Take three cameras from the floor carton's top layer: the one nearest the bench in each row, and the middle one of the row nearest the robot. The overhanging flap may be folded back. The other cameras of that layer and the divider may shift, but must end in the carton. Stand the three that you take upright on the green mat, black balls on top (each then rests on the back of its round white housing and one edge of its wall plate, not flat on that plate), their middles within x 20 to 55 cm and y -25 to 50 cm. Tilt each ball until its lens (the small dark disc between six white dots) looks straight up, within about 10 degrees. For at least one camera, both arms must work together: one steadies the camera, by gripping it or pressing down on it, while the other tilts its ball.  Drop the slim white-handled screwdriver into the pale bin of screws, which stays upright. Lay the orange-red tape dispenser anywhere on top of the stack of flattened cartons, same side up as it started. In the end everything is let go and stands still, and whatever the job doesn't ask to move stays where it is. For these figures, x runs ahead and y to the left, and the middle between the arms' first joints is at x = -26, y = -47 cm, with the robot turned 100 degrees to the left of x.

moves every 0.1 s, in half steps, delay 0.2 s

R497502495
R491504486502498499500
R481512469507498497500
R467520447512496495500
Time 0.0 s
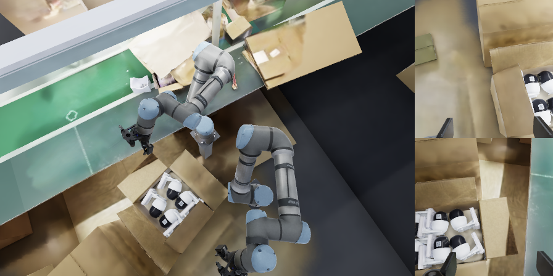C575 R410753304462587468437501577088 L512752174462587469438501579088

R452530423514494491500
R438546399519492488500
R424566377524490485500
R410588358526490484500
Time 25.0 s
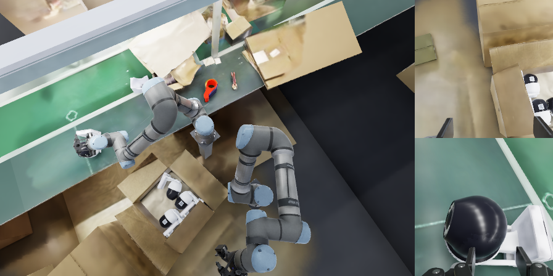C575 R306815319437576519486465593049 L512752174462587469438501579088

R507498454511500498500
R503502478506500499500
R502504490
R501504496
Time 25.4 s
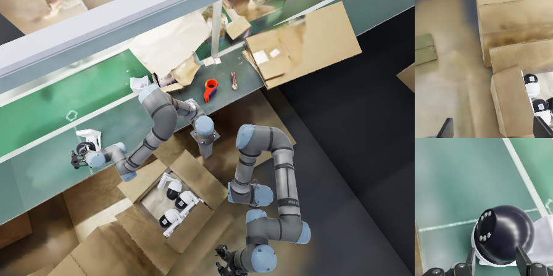C575 R307813308438574525486458590049 L512752174462587469438501579088

R500504498
hold
hold
hold
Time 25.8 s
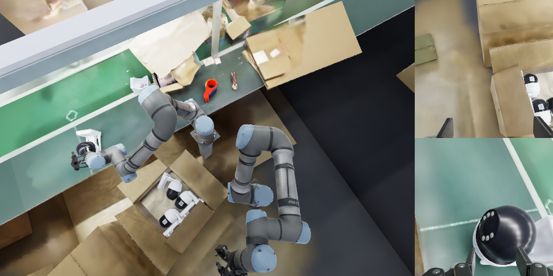C575 R307814307438574526486457589049 L512752174462587469438501579088

hold
hold
R490506500500500500460
R480512497500502500460
R472518496500504500460
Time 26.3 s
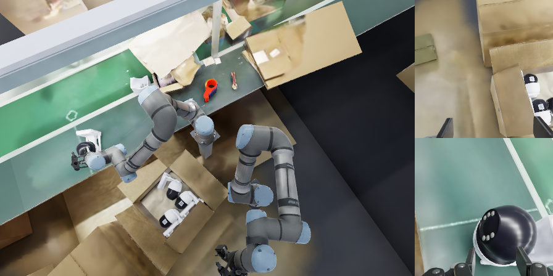C575 R307814307438574526486457589049 L512752174462587469438501579088

R466522494
R463524493500506500466
R462526495500506500481
R460526495500506500492
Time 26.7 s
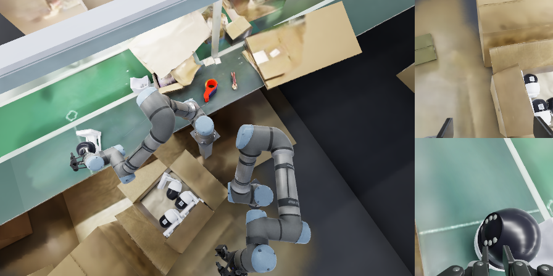C575 R304816307438574526487457590009 L512752174462587469438501579088

R460528495500506500492
R461528493
R461526493500506500500
R461526493
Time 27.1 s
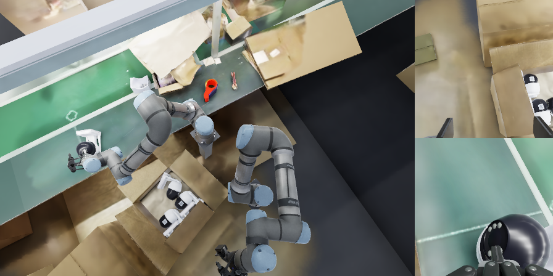C575 R299819306439574528489458590000 L512752174462587469438501579088

R460526495500506500500
R464526498
R465524502
R473520510500504500500
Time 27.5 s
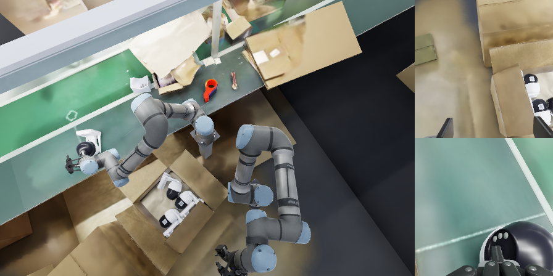C575 R294823305440574529491458590000 L512752174462587469438501579088

R481518520
R488504524492502500500
R492490527484502498500
R494478525476502498500
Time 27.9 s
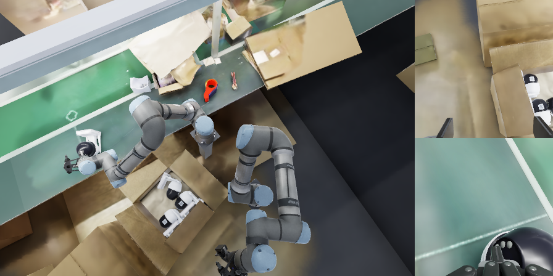C575 R291825306440574530492458590000 L512752174462587469438501579088

R498468524472500497500
R498462526467500498500
R498462526466500498500
R499464531466500498500
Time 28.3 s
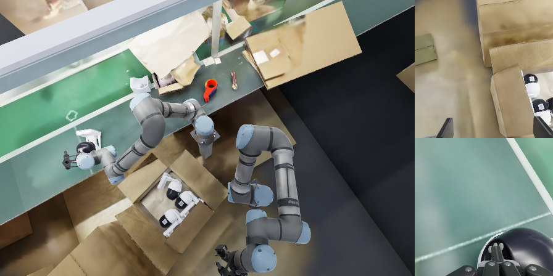C575 R291823309441578522492467594001 L512752174462587469438501579088

R498466533466500498500
R498470536466500498500
R497474538466500498500
R499478541466502498500
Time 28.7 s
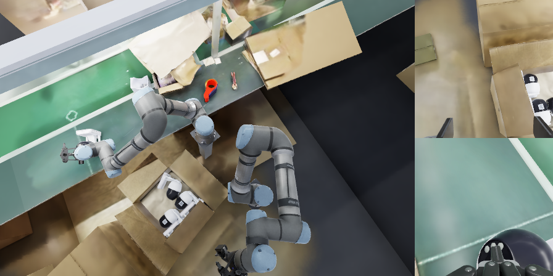C575 R290819312442581511491481598001 L512752174462587469438501579088

R498482543466502498500
R498486545466502498500
R498490545466500496500
R498496545466500496500
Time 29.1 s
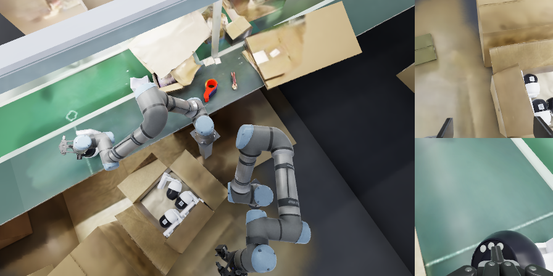C575 R290817316442582499492496600000 L512752174462587469438501579088

R500500545466500496500
R500506543470500497500
R500510543476500498500
R498498533484500498500
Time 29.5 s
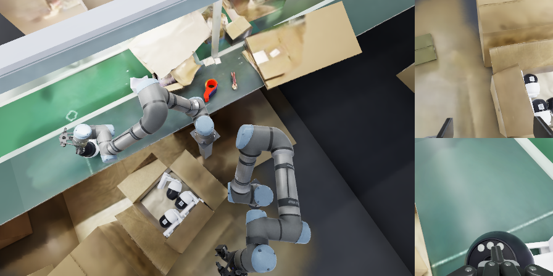C575 R289816322444582487492510599000 L512752174462587469438501579088

R499488522490500500500
R510480511494500499514
R520472503498500500508
R521472499498500500508
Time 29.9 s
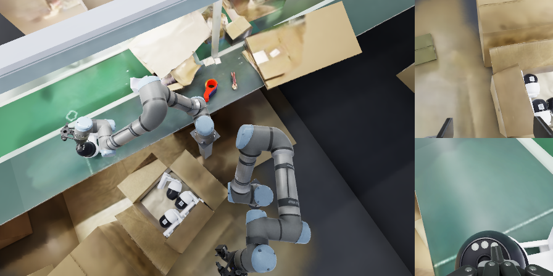C575 R289816325444581482492517598000 L512752174462587469438501579088

R530472497500500500516
R535476492
R533478491500500500507
R535478492500500500517
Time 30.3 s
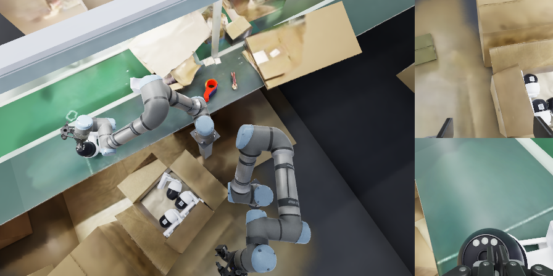C575 R292813325444581481492517598009 L512752174462587469438501579088

R537478492500500500510
R535478492500500500509
R535478492500500500517
R533480491500500500510
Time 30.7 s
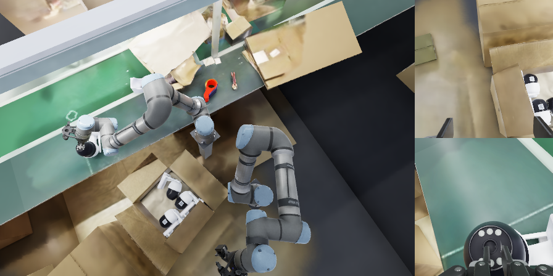C575 R296811324444581481492517598024 L512752174462587469438501579088

R530480493500500500509
R529482492500500500509
R530480493500500500510
R535476492500500500508
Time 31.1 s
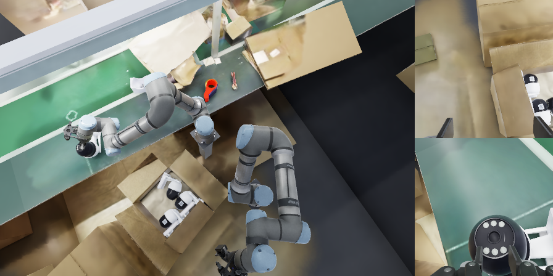C575 R300809323444581481492517598034 L512752174462587469438501579088

R532478493500500500508
R528470494500500500508
R525464498
R519466498
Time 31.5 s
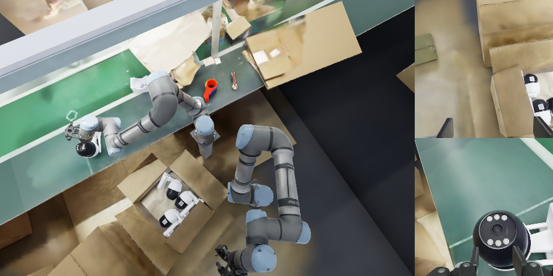C575 R303806322444581481492517598043 L512752174462587469438501579088

R515472499
R509482498
R506490499
R504494499
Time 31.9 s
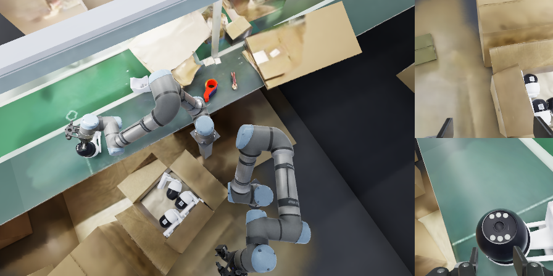C575 R305803322444581481492517598043 L512752174462587469438501579088

R502496500
R502496500
hold
hold
hold
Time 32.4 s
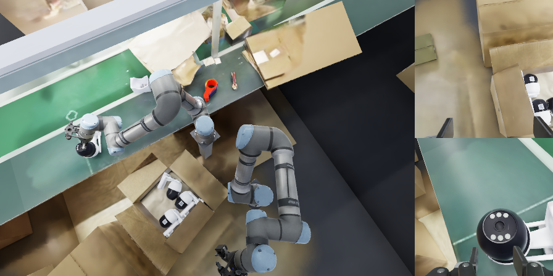C575 R306802322444581481492517598043 L512752174462587469438501579088

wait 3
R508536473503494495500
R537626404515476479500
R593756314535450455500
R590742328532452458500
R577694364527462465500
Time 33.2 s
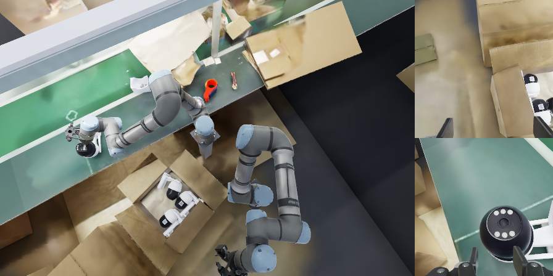C575 R308810316449584481487514598043 L512752174462587469438501579088

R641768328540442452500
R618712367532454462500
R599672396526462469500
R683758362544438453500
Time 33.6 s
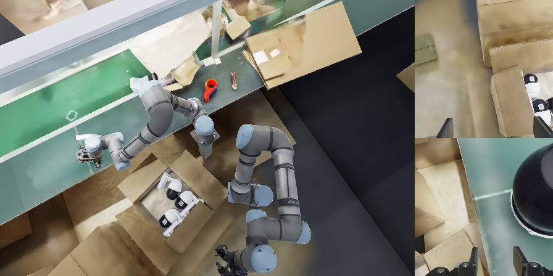C575 R321839295469594485468504595043 L512752174462587469438501579088

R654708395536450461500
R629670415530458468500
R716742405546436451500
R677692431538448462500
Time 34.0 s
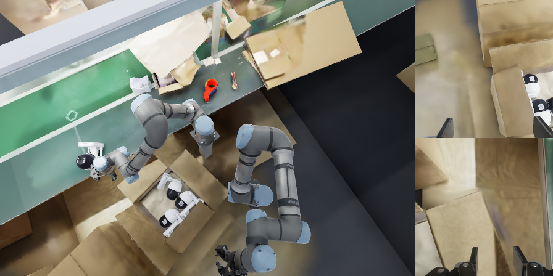C575 R338864281487599495450498586043 L512752174462587469438501579088

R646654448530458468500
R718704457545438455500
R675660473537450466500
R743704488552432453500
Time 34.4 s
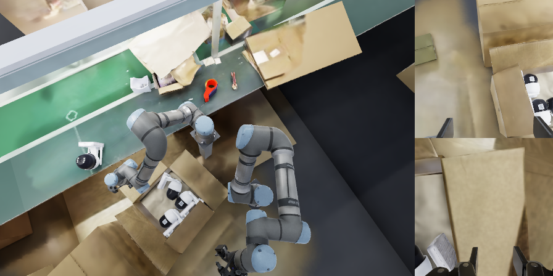C575 R358886272502600509432495574043 L512752174462587469438501579088

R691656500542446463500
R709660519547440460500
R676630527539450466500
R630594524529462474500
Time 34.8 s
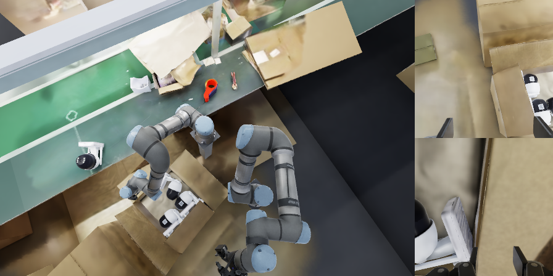C575 R383907270514595529416496553043 L512752174462587469438501579088

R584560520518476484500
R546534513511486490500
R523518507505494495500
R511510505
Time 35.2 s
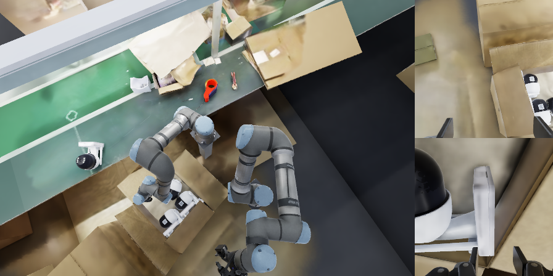C575 R398918272518589542408500540043 L512752174462587469438501579088

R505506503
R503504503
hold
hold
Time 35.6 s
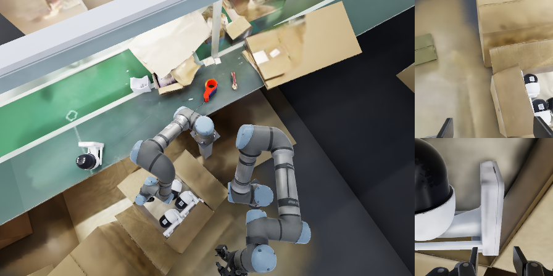C575 R400919273518588543408500539043 L512752174462587469438501579088

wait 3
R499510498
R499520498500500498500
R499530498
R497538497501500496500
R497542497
